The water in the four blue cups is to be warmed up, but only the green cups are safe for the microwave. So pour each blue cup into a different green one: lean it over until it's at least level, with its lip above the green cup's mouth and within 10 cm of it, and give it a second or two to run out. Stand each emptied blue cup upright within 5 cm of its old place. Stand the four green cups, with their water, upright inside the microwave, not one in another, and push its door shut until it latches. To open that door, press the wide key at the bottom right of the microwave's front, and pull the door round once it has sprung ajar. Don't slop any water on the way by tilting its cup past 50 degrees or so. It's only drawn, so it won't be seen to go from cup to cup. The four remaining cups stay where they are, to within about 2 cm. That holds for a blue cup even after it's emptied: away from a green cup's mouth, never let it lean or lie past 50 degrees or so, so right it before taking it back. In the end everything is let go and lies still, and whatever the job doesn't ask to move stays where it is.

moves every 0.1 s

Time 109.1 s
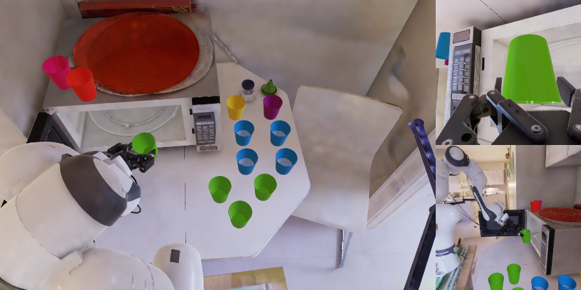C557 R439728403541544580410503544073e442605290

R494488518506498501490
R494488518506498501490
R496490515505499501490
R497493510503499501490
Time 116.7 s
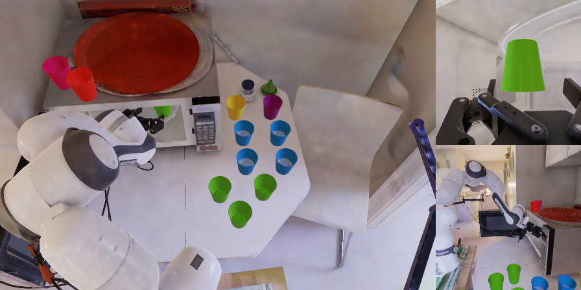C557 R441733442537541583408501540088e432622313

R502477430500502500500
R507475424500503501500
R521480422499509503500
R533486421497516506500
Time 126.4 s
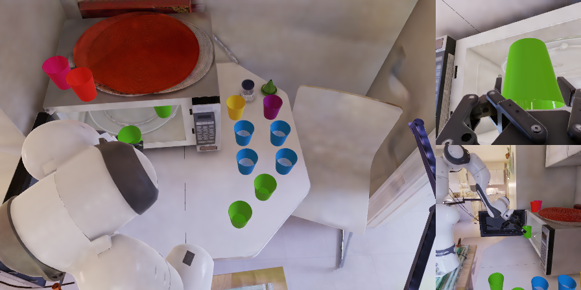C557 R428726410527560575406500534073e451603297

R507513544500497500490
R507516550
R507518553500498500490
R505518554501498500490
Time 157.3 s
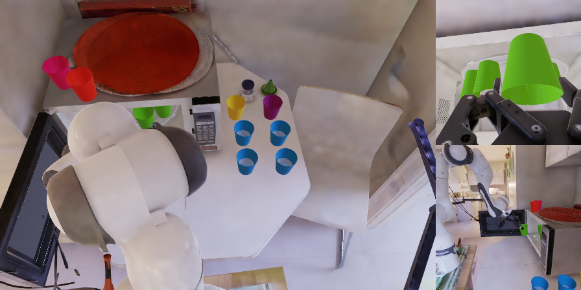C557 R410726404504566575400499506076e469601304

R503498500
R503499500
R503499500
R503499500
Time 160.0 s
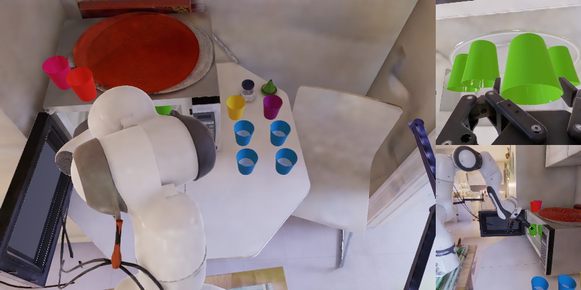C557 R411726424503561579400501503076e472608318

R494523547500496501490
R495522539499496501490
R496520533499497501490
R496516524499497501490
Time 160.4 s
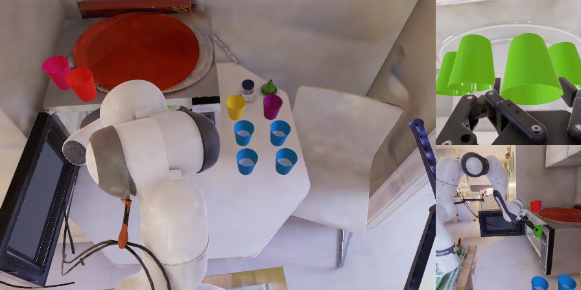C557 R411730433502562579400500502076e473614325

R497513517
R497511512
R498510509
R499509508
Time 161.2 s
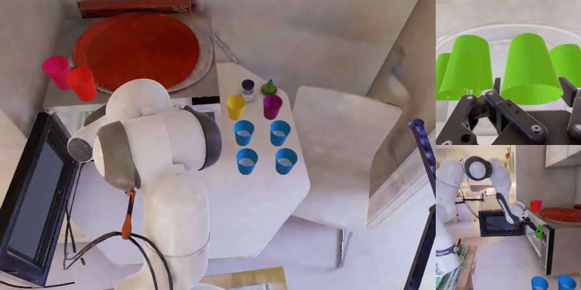C557 R410733437500562579400500500076e474617329

R498501500
R498498499
R499498499
R500498499
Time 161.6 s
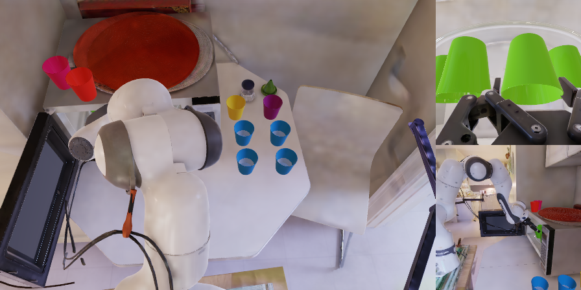C557 R410733437499562578400499500076e474618330

R501498499
R501498499
R501498499
R501498499
R501498499
R501498499
R501498499
R501498499
R501498498
R501499498
R501500498
R501501498
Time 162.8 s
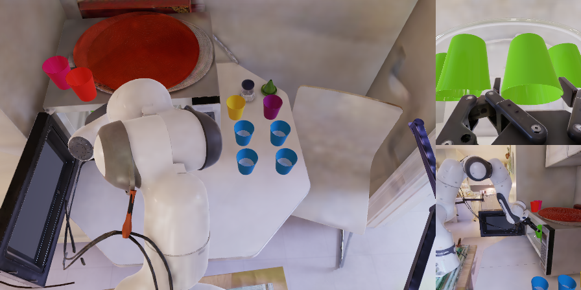C557 R410733438499562579400499499076e474617330

R501501498
R501501498
R501501498500501500514
R501501498500501500511
R501500499500501500511
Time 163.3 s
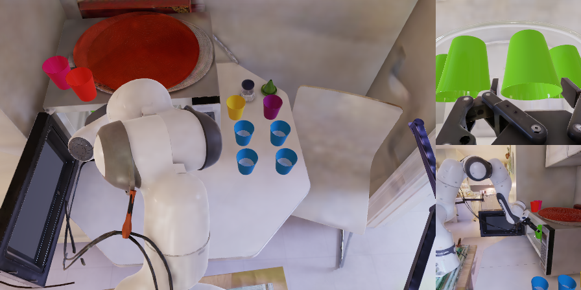C557 R410733437499562578400500499085e474617330

R501500500500501500506
hold
hold
hold
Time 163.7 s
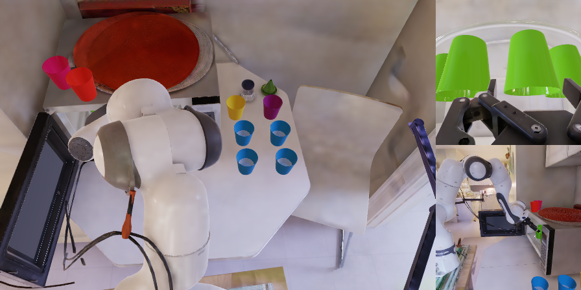C557 R410733437499562578400500499087e474617329

hold
hold
hold
hold
R501498489
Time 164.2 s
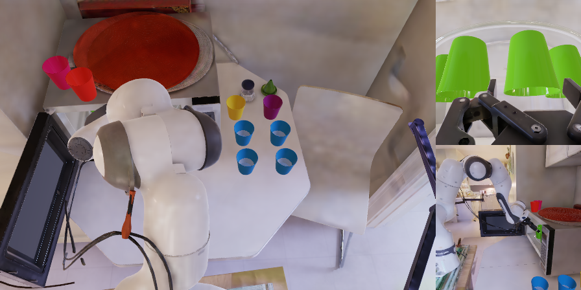C557 R410733437499562578400499500087e474617329

R501495479
R501491467
R501486459
R504477450
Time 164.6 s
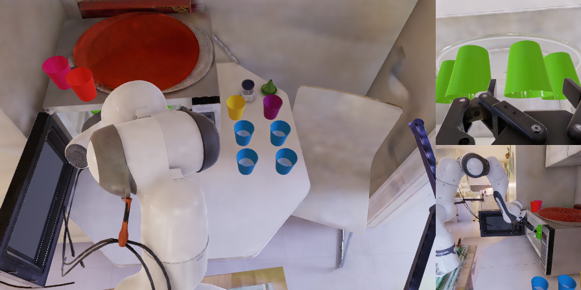C557 R410733430499563578400500500087e473614326

R509469445
R508462439499504501460
R506457434496507501460
R498455432493511502460
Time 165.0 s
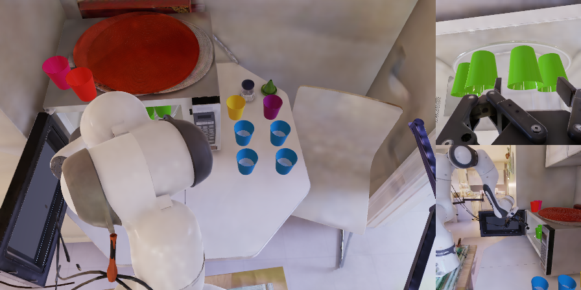C557 R410726415502565576400498504074e470605311

R493456432491512502460
R488457434490513502460
R485459436490513502460
R483461437489512502460
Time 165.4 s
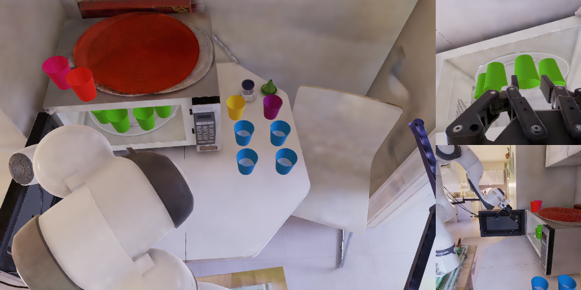C557 R405713393512575565403495524031e465597285

R482461437489512502464
R482462435488511501474
R480462432487510501483
R478464428485507501493
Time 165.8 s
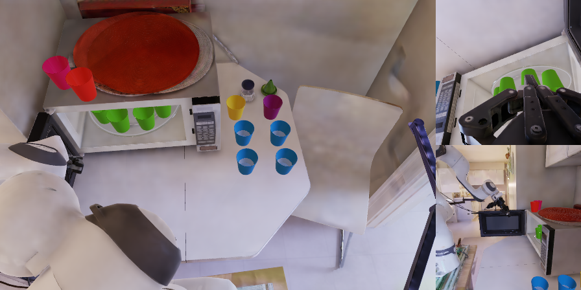C557 R399702372517584551408495539000e465596265

R476464427484504502500
R473466427482499502500
R471467427482495503500
R470470426481489503500
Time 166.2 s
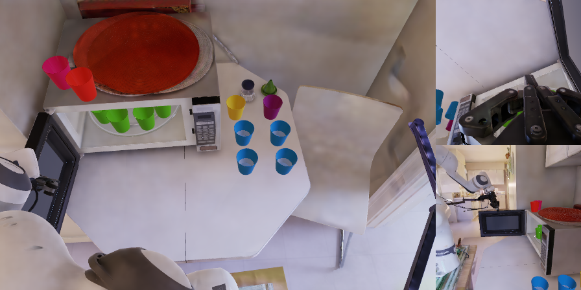C557 R393694351515591538409497542000e470598253

R469473425481486503500
R467475425481483503500
R466476426481482503500
R456480435483483503500
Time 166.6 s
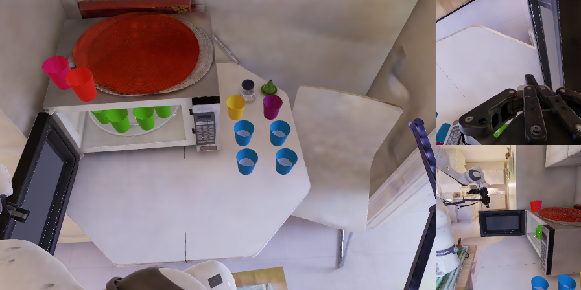C557 R382686324505598520404499529000e478599248

R447483445484485502500
R436490466488489501500
R426498482491492499500
R425514494493495498500
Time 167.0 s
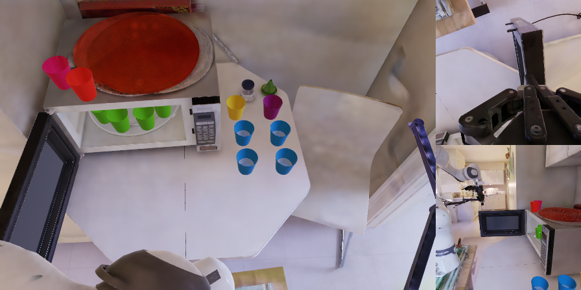C557 R367682311499599512402497519000e476597254

R428526502495498497500
R446539509496499497500
R460548512497499499500
R474544512
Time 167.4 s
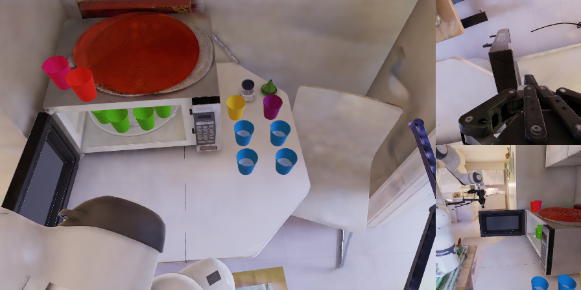C557 R355693310502600508402500518000e465596268

R482537511
R487523509
R489513507
R490505507
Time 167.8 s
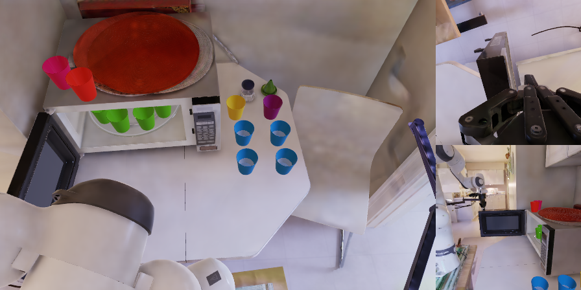C557 R354700311502600506402501518000e461596273

R491503507503499501500
R492502508503499501500
R492502508
R493503507
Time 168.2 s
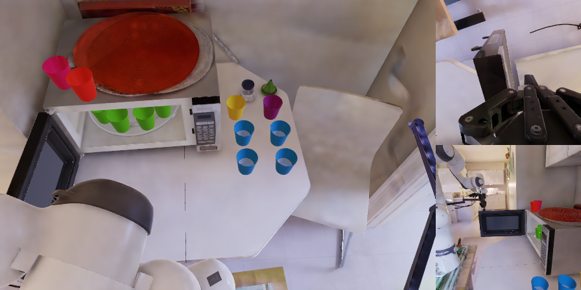C557 R353700312501600508402500517000e461596273

R494503505
R495502503
R496500501
R497498500
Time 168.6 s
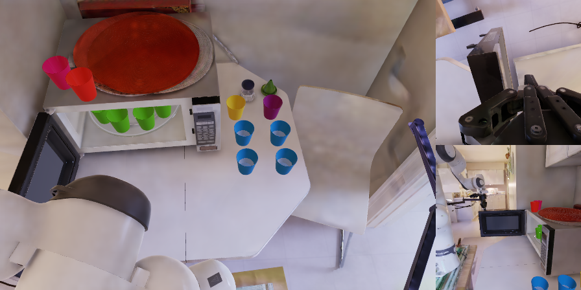C557 R352701313501600509401500517000e460597275

R498497499
R500498499
hold
R502500499
R502500499
R502500499
R502500499
R502500499
R502500499
R502500499
R502500499
R502500499
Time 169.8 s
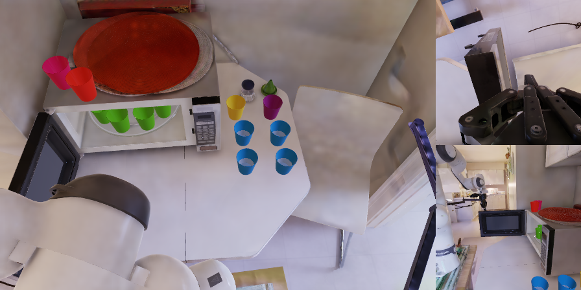C557 R351701313501600509401499517000e460597275

hold
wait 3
R511499499
R523500499
R538500499
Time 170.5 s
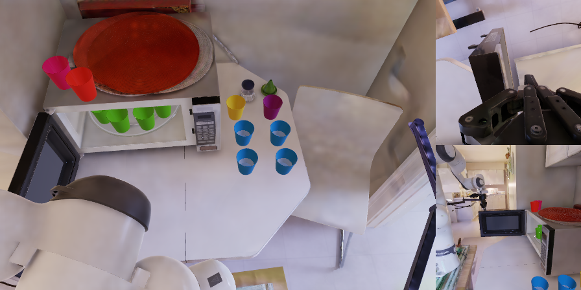C557 R353701312502600508402501518000e461597273

R551500499
R565498502
R576497504
R586497507
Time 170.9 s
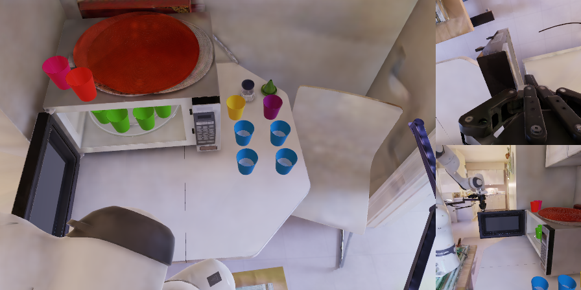C557 R366702313504600507402502518000e468596264

R593496510
R595496514502499503500
R594497518501499503500
R591498522501498504500
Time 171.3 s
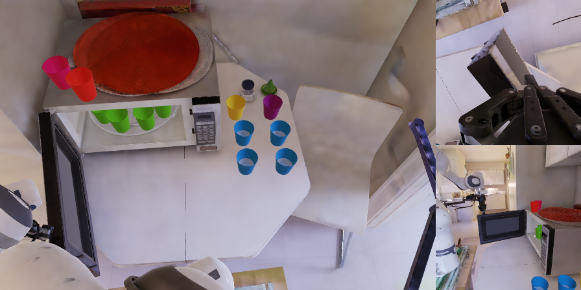C557 R395701319505599508402504519000e484600247

R587499525500498504500
R582500530500498504500
R580500535500497503500
R577500543501497502500
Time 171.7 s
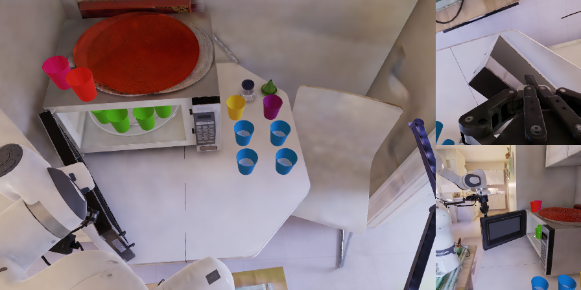C557 R418700329503600508402502520000e494605238

R575501548501497502500
R570502552501497502500
R564502555501497502500
R556503558501497502500
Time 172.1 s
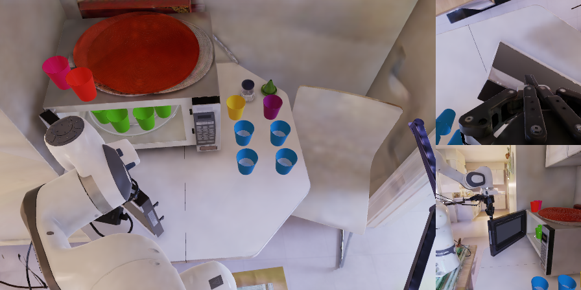C557 R437700341503600507402502520000e494606236

R549504562501497502500
R541504565501497501500
R536503567501497501500
R532504568
